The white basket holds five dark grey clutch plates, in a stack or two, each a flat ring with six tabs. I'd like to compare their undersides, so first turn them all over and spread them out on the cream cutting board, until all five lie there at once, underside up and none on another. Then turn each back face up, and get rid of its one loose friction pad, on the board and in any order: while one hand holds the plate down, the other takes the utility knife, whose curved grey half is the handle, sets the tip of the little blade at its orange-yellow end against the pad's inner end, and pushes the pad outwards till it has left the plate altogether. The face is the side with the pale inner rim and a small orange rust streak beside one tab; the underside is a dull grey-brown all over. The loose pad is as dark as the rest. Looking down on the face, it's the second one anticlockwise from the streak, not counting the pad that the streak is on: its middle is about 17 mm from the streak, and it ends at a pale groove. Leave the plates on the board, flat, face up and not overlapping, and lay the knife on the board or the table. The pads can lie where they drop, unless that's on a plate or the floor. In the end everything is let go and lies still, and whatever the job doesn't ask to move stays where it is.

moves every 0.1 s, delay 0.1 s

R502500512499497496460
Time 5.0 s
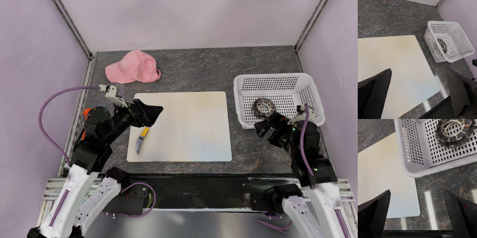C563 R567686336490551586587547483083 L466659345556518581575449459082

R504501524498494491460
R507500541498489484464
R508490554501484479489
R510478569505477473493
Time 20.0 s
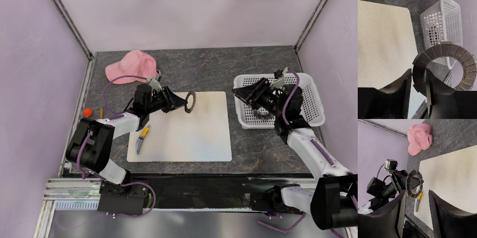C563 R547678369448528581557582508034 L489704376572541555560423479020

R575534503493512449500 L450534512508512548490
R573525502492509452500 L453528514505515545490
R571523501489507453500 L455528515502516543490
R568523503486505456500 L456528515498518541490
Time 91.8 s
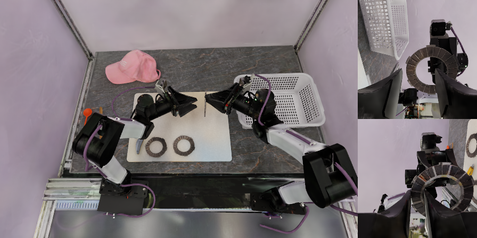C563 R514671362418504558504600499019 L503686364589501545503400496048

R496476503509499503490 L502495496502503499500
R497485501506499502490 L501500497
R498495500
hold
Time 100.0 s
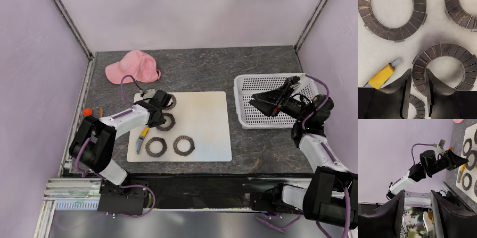C563 R553663354419496558501600508039 L458727362481586547595503532020

L501498501
L501498501
L501498501
L501498501
L502498501
L502498501
L501499501
L501498501
L502501501
L502504501
L502507501
L502510501
L503510502
L503509503
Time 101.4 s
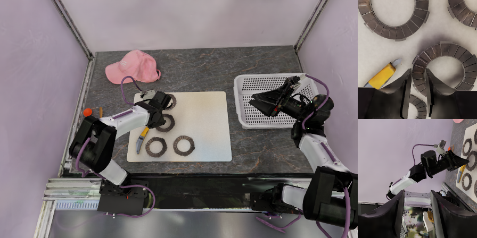C563 R553663354419496558501600508039 L457728362481586547595504532020

L504508503
L503508503
L503507503
L502507502
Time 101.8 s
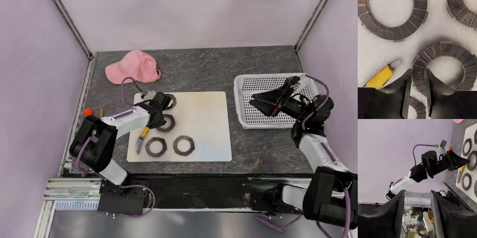C563 R553663354419496558501600508039 L458729362481586548595503532020

L502506502
L502506502
L502506501
L501505501
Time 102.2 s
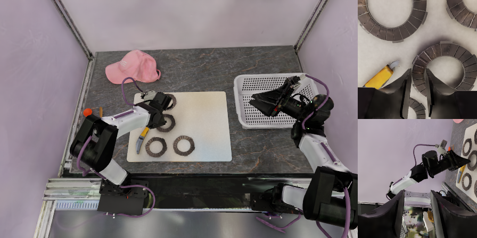C563 R553663354419496558501600508039 L458730362481586547595503532020

L501503501
hold
hold
hold
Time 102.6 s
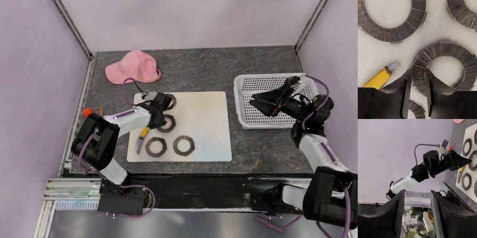C563 R553663354419496558501600508039 L458731363481586547595503532020

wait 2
L500499500500500500518
L500500500500500500518
L500499500500500500516
hold
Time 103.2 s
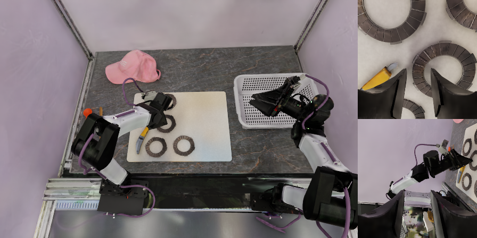C563 R553663354419496558501600508039 L458731363481586548595503532036

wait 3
L500492499
L500484499
L502475497500503500500
L505466496500505500500
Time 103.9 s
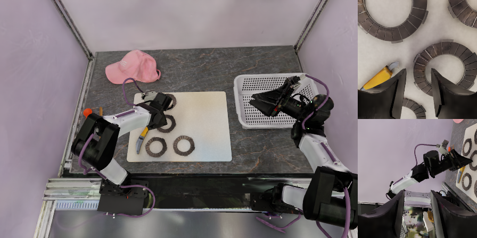C563 R553663354419496558501600508039 L458730362481586546595504532036

L515460491500513499500
L521461485499520499500
L532470475497531500500
L539478469497539500500
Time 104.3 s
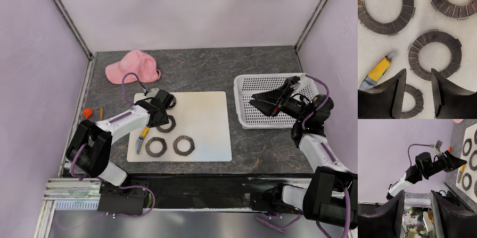C563 R553663354419496558501600508039 L464720359488586550598503518036

L547485464497546500500
L551488461498549499500
L552491460499549498500
L552492460501548497500
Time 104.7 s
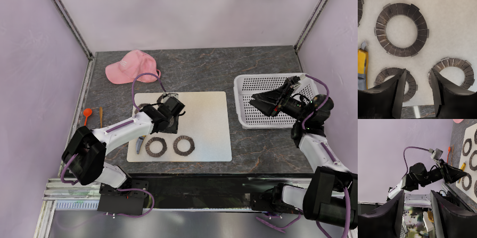C563 R553663354419496558501600508039 L477718349507587548598503479036

L552493464503543495500
L552494467505540493500
L545500473504532493500
L538506477504526494500
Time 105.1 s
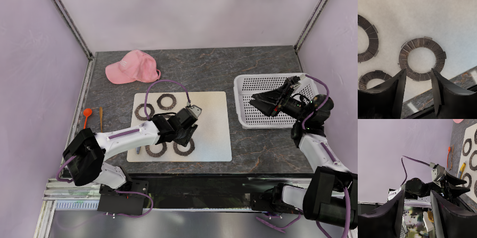C563 R553663354419496558501600508039 L492717337528586542581502441036

L528514483502518495500
L520521487501513497500
L506527490498508501500
L496528490497506504500
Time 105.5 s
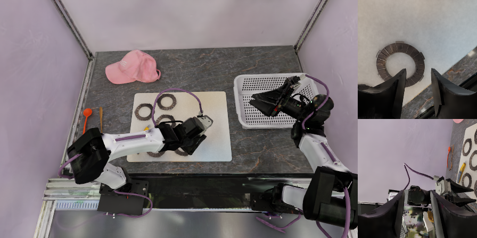C563 R553663354419496558501600508039 L500721332537585537570501428036

L495519493497504503500
L498511495498504501500
L502503498499503499500
L504502498500503498500
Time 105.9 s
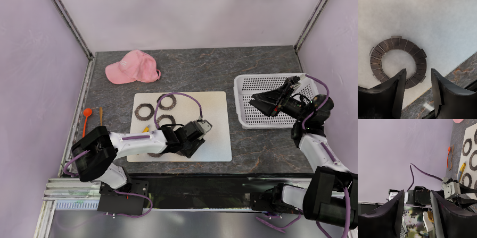C563 R553663354419496558501600508039 L497727330534587535569503427036

L503502498500503499500
L502502498499503499500
L502502498499503499500
L501502498
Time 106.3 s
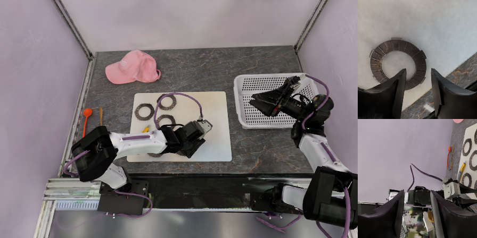C563 R553663354419496558501600508039 L498727330535587535567502426036

L501501498
hold
hold
hold
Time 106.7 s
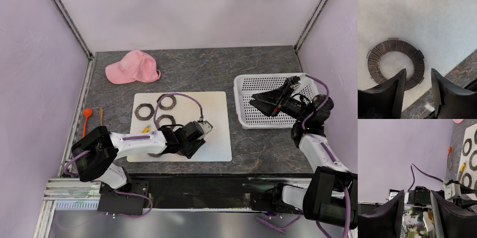C563 R553663354419496558501600508039 L498727330536587534566501425036

L500503501
L500506501
L500509500
L500510499
L501508500
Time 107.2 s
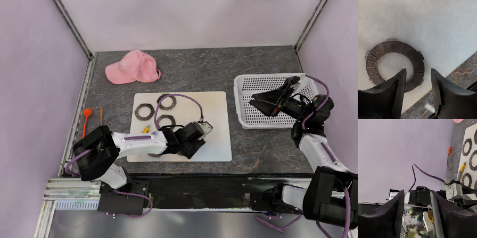C563 R553663354419496558501600508039 L498729329536587534566502425036

L501506501
L501504501
L500503500
L500502500
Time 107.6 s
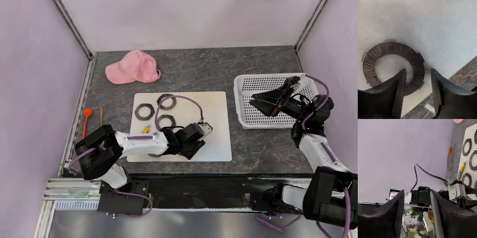C563 R553663354419496558501600508039 L498731330536587534566502425036

hold
hold
hold
hold
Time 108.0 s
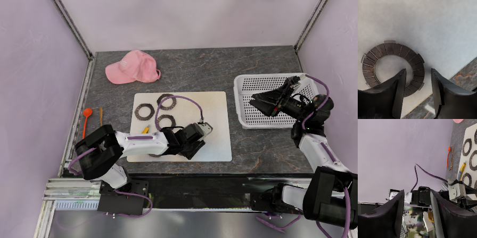C563 R553663354419496558501600508039 L498731330536587534566501425036

L499501500500500501464
L500501500500500500464
L500501500500500500478
L499501500500500500482
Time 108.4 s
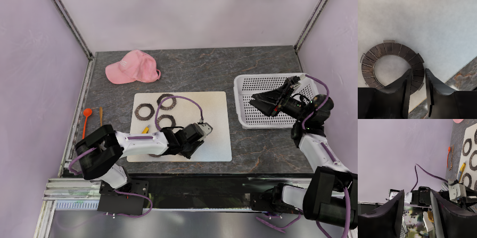C563 R553663354419496558501600508039 L498731329537587533566501425019

L500501500500500500482
L500501500500500500482
R489505504500500500508 L500493500
R478510508500500501508 L500485500
R464516515501501500506 L499475500499499500490
R457519521502504500500 L499465499498498499490
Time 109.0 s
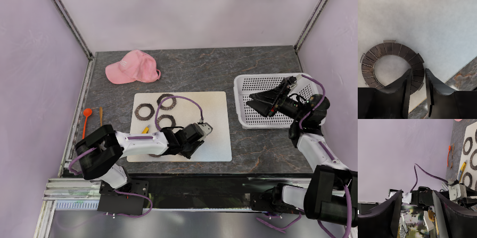C563 R547666355417497556500600505047 L498731329536587533566501425019

R453518526504507500500 L503452501495495492490
R451517529505509499500 L510442503494492485490
R455514526505509499500 L516436507490486475490
R460509523505508499500 L520434509486483469490
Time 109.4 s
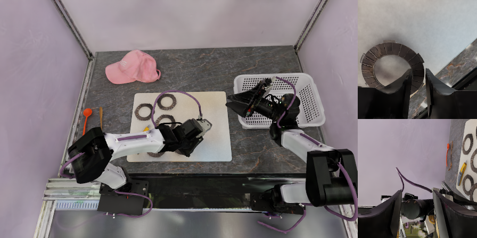C563 R529676360417500555501600501047 L499720329541586531569492428019

R470499517507506500500 L522432512482480462490
R474491512508503500500 L524428514480480457490
R484483510509502501500 L523423519482480454490
R492479509510502501500 L521420522484482453490
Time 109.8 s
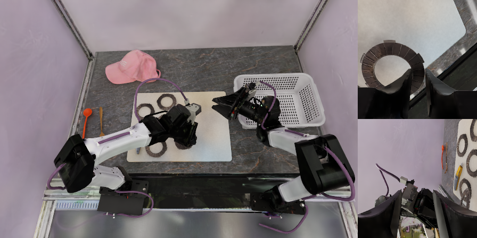C563 R520681361418503557502600499047 L502706335561574529575458450019

R497479509509502501500 L515420522485485453490
R498481507508501501500 L510421522486487453490
R498482507508501501500 L507418522487490453490
R498482506508501501500 L505412521489493452490
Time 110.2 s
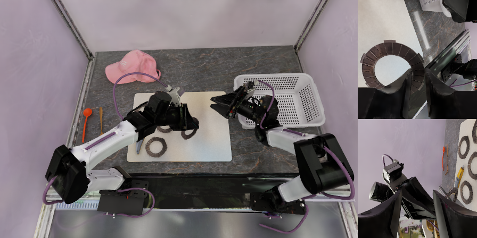C563 R520680362418501558502600501047 L503689343579550534559424473019

R498485505507501501500 L501407523492495452490
R498491503504500500500 L496406524494496453490
R499496501 L494415527496496458490
L493425529497496464490
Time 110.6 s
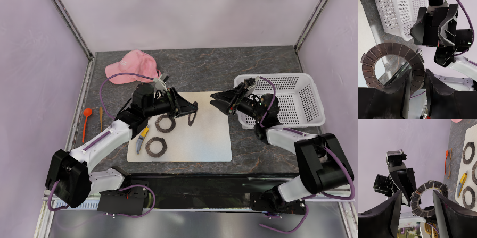C563 R520676364419497558501600507047 L502673352589523540531406486019

L500446526497497473490
R500502499 L505460523497498479490
R500502499 L512468518499499486490
R500502499 L515470515502498490490
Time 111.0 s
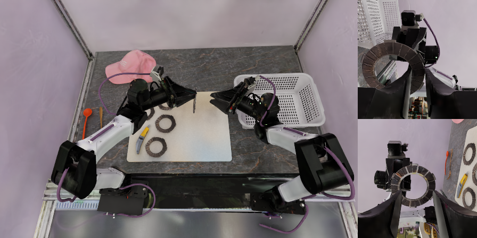C563 R520675364419497558502600508047 L503665361590507544510401496019

R500502499 L519469506505501492490
L522467498507503493490
L515468497507503493490
L508469500507501494490
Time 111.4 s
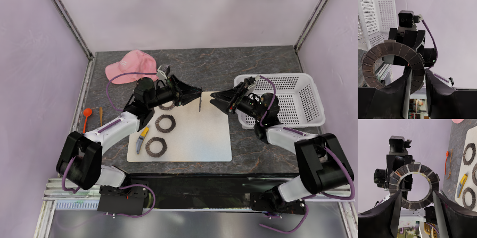C563 R520675364419497558502600508047 L508665361591506541507400499019

L501470504507499494490
L500471505507498494490
L500471505507498495490
L500471505506498495490
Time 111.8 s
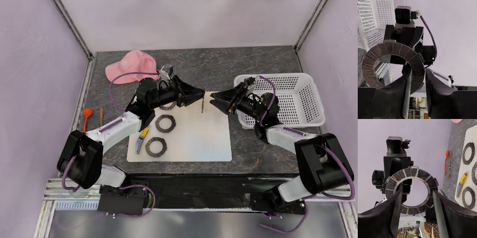C563 R520676364419497558502600507047 L510664360592505539506400499019

L500475504506498495490
L499482502504499497490
L498492500
L499496500
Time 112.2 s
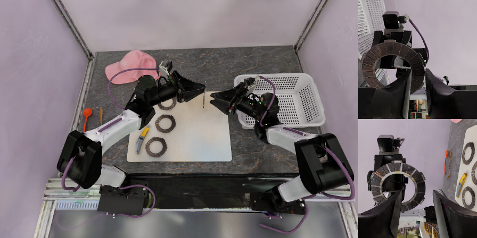C563 R520676364419498558502600507047 L510658362591500540502400494019

L499497499
L499498499
L498499499
hold
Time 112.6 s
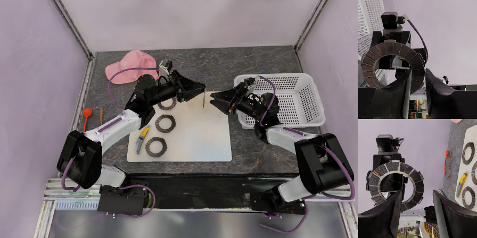C563 R520676364419498558502600507047 L510658362591499540502400493019

hold
hold
L500503501
L500503501
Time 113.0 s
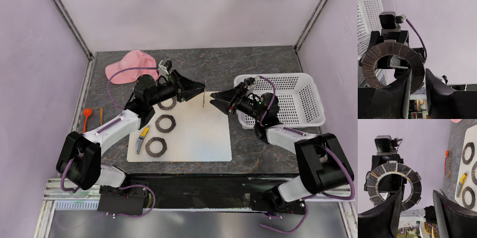C563 R520676364419498558502600507047 L510657362591499540502400493019

L500502501
hold
hold
hold
